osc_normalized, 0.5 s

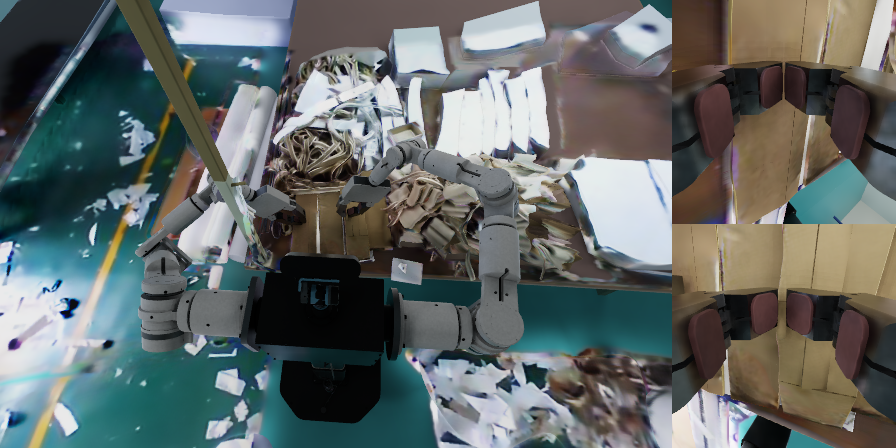R 546 -37 73, 3 33 -94, 13 -94 -33, 13. L 528 148 25, 8 -61 -79, 9 -78 62, 15. Camera -199 -45 1393, 46 3 -88, 6 -100 0

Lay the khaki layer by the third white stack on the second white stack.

[0.004, -0.010, 0.092, 0.116, 0.007, 0.010, 0.76, 0.000, 0.000, 0.000, 0.000, 0.000, 0.000, 0.71]
